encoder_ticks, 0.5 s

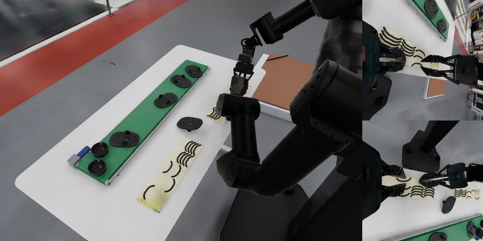R joints -51 -83 84 -111 -18 7 46, 303 -282 36, -3 47 -88, 100 7 0, 19. L joints -22 13 -64 -106 10 56 -14, 301 -203 15, 19 -69 -70, -97 -26 -1, 0. Camera 113 645 799, 33 -62 -72, -88 -47 0
1470,1109,3008,781,1840,2133,2571,19,1800,2191,1325,840,2158,2681,1884,0

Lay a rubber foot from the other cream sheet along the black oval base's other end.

1477,1144,3017,828,1866,2103,2581,19,1784,2198,1311,846,2191,2679,1908,0
